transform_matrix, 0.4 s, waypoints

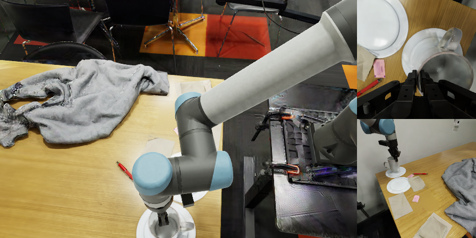R 549 276 139, -1 0 -100, -34 94 0, 7. Camera 482 434 878, 6 -52 -85, -99 -12 0
matrix: -0.942 -0.335 -0.009 0.549 -0.335 0.942 -0.001 0.276 0.009 0.002 -1.000 0.139; gripper: 0.007

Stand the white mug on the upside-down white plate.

matrix: -0.939 -0.344 -0.006 0.551 -0.344 0.939 -0.002 0.280 0.006 0.000 -1.000 0.131; gripper: 0.000
